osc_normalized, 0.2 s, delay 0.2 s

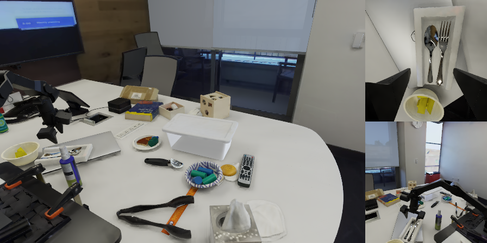R 423 312 133, 12 8 -99, -79 -59 -15, 73. Camera -40 -629 620, 77 46 -44, 50 -87 -4

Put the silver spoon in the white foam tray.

[-0.010, -0.008, 0.071, 0.000, 0.000, 0.000, -0.99]
